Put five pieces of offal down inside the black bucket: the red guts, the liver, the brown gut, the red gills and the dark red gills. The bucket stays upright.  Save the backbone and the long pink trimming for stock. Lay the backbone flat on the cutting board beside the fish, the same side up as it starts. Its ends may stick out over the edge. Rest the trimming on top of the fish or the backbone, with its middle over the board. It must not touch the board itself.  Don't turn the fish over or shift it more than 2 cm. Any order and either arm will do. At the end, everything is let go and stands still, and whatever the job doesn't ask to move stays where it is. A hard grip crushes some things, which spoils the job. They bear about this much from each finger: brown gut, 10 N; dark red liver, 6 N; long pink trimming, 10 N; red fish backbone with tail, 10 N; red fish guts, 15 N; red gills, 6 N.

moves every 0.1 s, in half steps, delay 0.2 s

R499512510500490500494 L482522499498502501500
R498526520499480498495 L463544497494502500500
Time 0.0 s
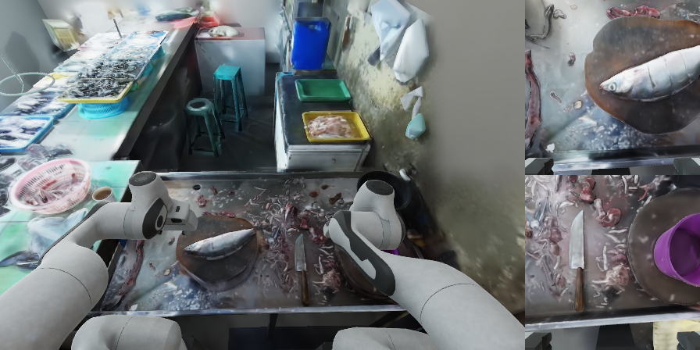C547 R580693351499600497600500495078e577605239 L423692360501600499600499497078e417606245

R499538531499470498500 L444566498491504502500
R499550537497464497500 L430582496489506501500
R498554541495462496500 L428588495489506501500
R497556543495460496500 L430588496489506501500
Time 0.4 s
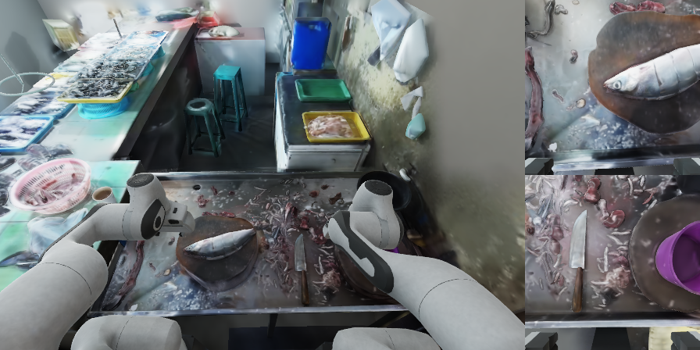C547 R580696353500600498600500505072e577604242 L417698359501600496600499496078e417605249

R498554548497460497500 L432588496489508503500
R500552548497460497500 L432586496489508503500
R500552548497462497500 L432586496489508503500
R501554546497462497500 L432588496489508503500
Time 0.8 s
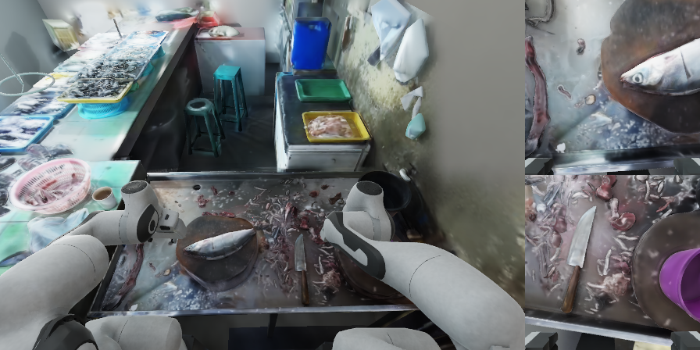C547 R579703358502600497597499524072e578601251 L408709359500600491600499494078e417602258

R501554546497462497500 L433586494489508501500
R501554546495460496500 L433588494489508501500
R501554546495460494500 L430588496489508501500
R500554548497460495500 L430586498489508503500
